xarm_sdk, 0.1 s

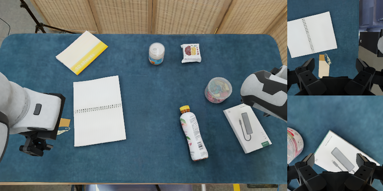R 507 -422 92, -1 -1 -100, -54 -84 2, 85. L 328 242 298, 0 -2 -100, -100 0 0, 85. Camera 234 -14 824, 37 3 -93, 7 -100 -1
right.set_servo_cartesian([507.0, -421.6, 91.6, 179.1, -0.1, -32.5])
right.set_gripper_position(849)
left.set_servo_cartesian([327.9, 241.8, 298.4, 180.0, -1.1, -90.1])
left.set_gripper_position(849)

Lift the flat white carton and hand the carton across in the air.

right.set_servo_cartesian([513.3, -425.6, 76.7, 179.8, -0.3, -31.7])
